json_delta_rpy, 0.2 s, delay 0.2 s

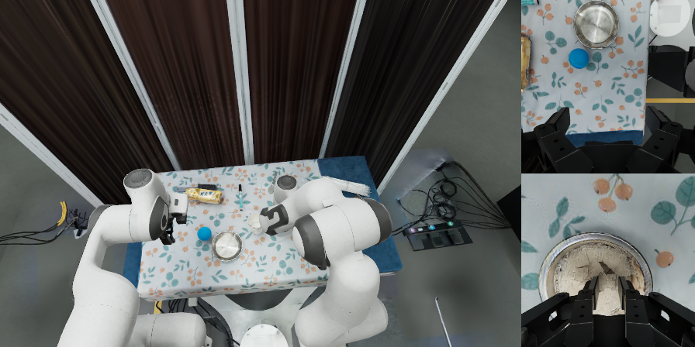R 443 -152 50, 2 0 -100, -96 -27 -2, 24. L 328 247 311, 1 0 -100, -100 1 -1, 85. Camera -91 -40 1254, 55 -2 -84, -8 -100 -2

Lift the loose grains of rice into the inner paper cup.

{"right": {"position": {"x": -0.2, "y": -0.4, "z": 0.2}}}
